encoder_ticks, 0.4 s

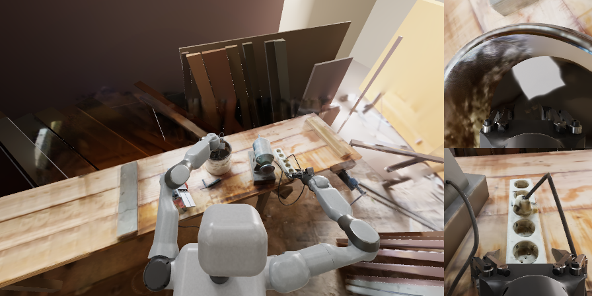R joints 46 13 -100 78 88 -18 -15, 642 -489 26, 72 21 -66, 27 -96 0, 89. L joints 137 89 -77 -39 -51 14 52, 744 12 75, 34 -19 -92, -92 14 -37, 41. Camera -85 -23 1144, 65 2 -76, 0 -100 -2
2568,2198,908,2934,3053,1843,1873,89,3607,3062,1177,1603,1470,2203,2637,41

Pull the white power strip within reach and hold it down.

2562,2207,907,2928,3055,1846,1875,89,3608,3058,1165,1601,1485,2207,2640,42
